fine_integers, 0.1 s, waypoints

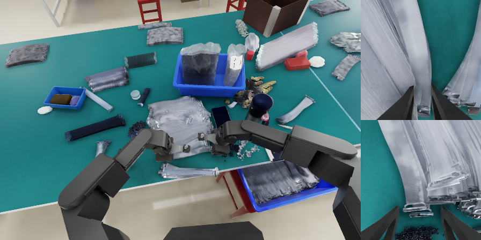R 587 -8 13, 4 28 -96, 99 -13 1, 59. L 567 198 17, 4 -11 -99, -99 13 -6, 23. Base. Camera 261 133 795, 53 0 -85, -7 -100 -4
58720,-761,1327,-22080,-19454,-3195,5885,56726,19798,1677,20360,-23371,1713,2256,0,0,0

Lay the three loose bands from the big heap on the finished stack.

58710,-746,1363,-22014,-19473,-3199,6018,56617,19725,1942,20287,-23437,1686,0,0,0,-14
